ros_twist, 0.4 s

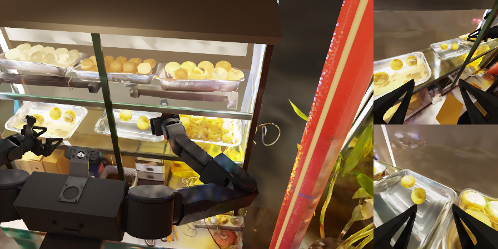R 540 -115 81, 79 47 -40, 50 -86 -2, 72. L 355 259 123, 82 -46 -35, -49 -87 0, 89. Camera -482 -360 1036, 72 10 -69, 13 -99 0

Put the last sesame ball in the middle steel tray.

right_twist: {linear: {x: -0.031, y: -0.210, z: -0.009}, angular: {x: -0.02, y: 0.13, z: 0.28}}
right_gripper: {position: 0.073}
left_twist: {linear: {x: 0.000, y: 0.000, z: 0.000}, angular: {x: 0.00, y: 0.00, z: 0.00}}
left_gripper: {position: 0.090}
